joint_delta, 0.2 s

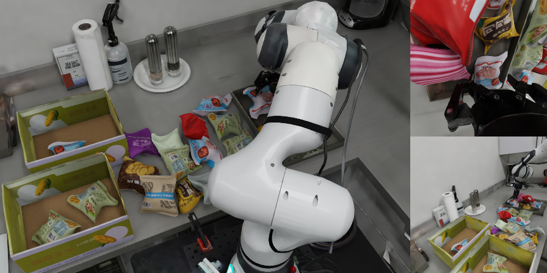R joints -42 63 9 -73 11 127 -49, 602 -357 68, 7 32 -95, -9 95 31, 88. Camera -301 267 1103, 59 -25 -76, -40 -92 -1

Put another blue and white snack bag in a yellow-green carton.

R509530497527497517506500
